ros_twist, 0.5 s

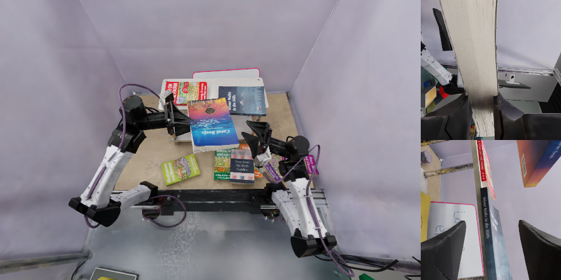R 195 -142 375, 33 94 8, 12 -12 99, 64. L 161 58 465, 19 -98 -7, 6 -6 100, 23. Camera -176 -3 952, 49 1 -87, 0 -100 -1

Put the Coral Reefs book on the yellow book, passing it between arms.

right_twist: {linear: {x: -0.047, y: 0.019, z: 0.038}, angular: {x: -0.01, y: -0.08, z: 0.27}}
right_gripper: {position: 0.064}
left_twist: {linear: {x: 0.010, y: -0.005, z: -0.020}, angular: {x: 0.00, y: 0.01, z: -0.10}}
left_gripper: {position: 0.000}
